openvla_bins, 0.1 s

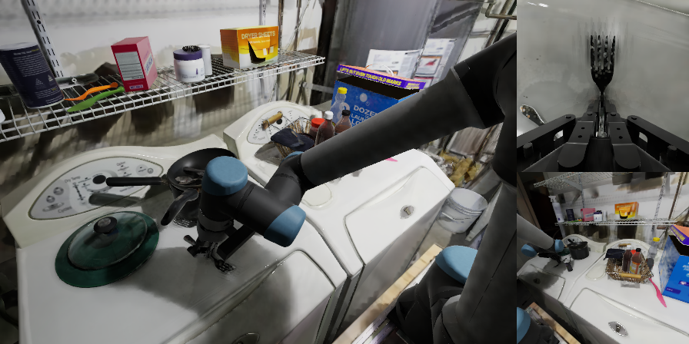R -124 197 651, -23 67 70, -63 44 -64, 5. Camera 561, 2 -81 -59

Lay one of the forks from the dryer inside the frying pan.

129 124 125 128 128 128 1
